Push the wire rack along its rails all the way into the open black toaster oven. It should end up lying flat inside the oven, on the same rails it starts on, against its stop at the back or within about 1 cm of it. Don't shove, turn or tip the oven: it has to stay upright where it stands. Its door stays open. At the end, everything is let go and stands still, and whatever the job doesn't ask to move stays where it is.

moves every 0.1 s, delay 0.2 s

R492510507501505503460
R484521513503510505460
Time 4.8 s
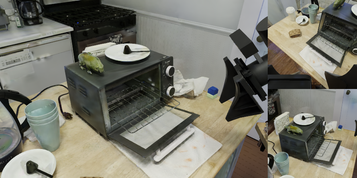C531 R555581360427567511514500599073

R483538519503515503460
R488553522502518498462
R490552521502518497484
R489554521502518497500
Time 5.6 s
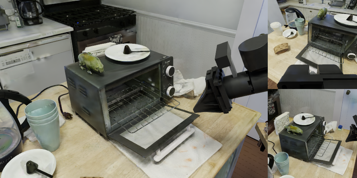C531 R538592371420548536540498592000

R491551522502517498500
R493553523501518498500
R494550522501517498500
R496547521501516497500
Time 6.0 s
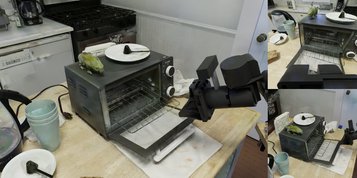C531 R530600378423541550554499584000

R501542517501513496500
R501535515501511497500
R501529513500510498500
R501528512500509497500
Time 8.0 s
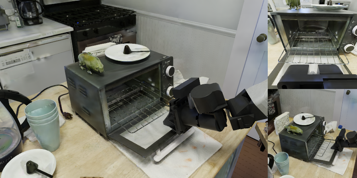C531 R524615388436536568572499569000

R501502500
R501502500
R501502500
R501502500
R501502500
R501502499
R501502499
R501502500
hold
R497503505
R493503510
R489502514
R484496513
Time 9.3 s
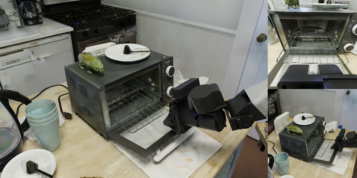C531 R524617390438537569574498568000

R478490513501498502500
R475488514501497502500
R472490519501496501500
R470492524501496500500
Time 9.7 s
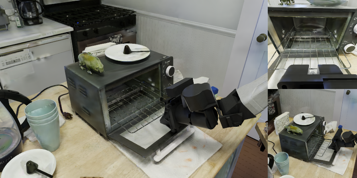C531 R520618396439537570575499566000

R468493526501496499500
R468493525501496499500
R476492514501496500500
R478491512501496500500
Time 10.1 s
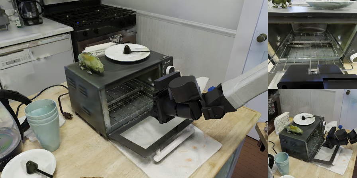C531 R511617405440537571576499565000

R480492511500496500500
R479492513500496500500
R483493511501496500500
R485494509501496500500
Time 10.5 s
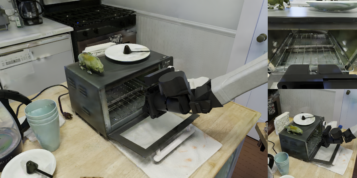C531 R506617410439537570575499566000

R486494506501496500500
R487494505501496500500
R488494505501497500500
R489494505501497500500
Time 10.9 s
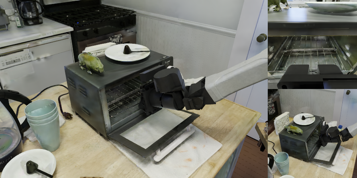C531 R503616413439537570575499566000

R489494505501497500500
R489494505501497500500
R490495503501497500500
R493495501501497499500
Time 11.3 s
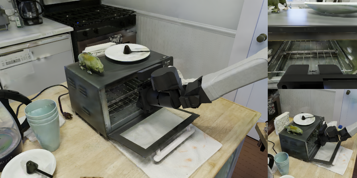C531 R501616415439537570575499566000

R494495500501497499500
R494495500501497499500
R494495500501497500500
R495496499500497500500
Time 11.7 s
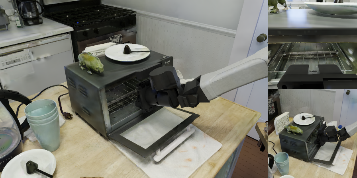C531 R501616416439537570575499566000

R496496499
R497496499
R498497500
hold
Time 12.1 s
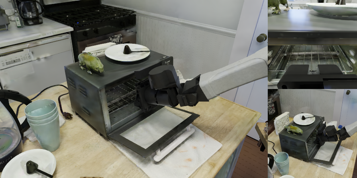C531 R500615416437537569574499568000

hold
hold
R508499491
R517498482
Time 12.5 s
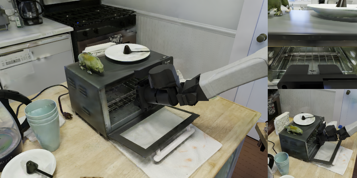C531 R499615416437537568573499568000

R527494472500500500540
R531485467500500500540
R526471466501501504540
R518468476502502506540
R524463476501503505526
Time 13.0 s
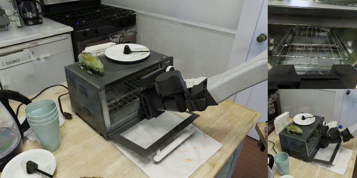C531 R507618408437541566571496570048

R532462471501503503514
R528469478500504503500
R517475485501503505500
R511488493500503503500
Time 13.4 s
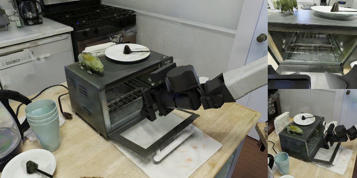C531 R513608401436538567571496570075

R512499496499503501500
R511499496499503501500
R511499496499503501500
R508496497
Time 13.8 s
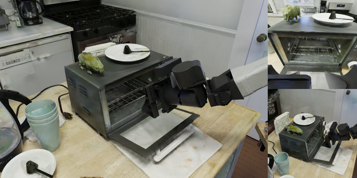C531 R513606399436537567571497570074

R505493499
R502493498
R501497498
R500502498
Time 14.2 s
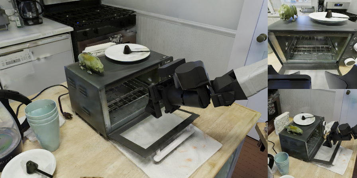C531 R516604399437536569573499568074

R500504499
R500503500
hold
R499502500
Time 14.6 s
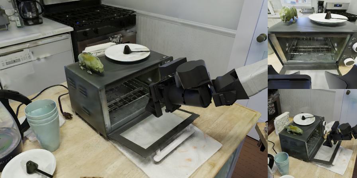C531 R516604399437536569573499568074

hold
hold
hold
hold
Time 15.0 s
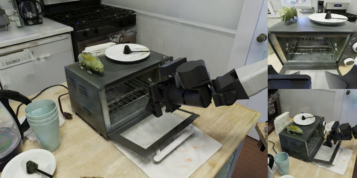C531 R516604399437536569573499568074

hold
hold
hold
hold
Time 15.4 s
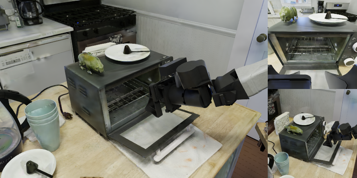C531 R516604399437536569573499568074

hold
hold
hold
hold
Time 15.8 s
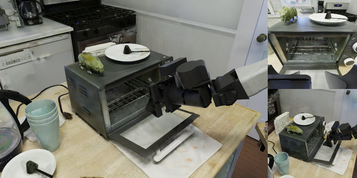C531 R516604399437536569573499568074

done
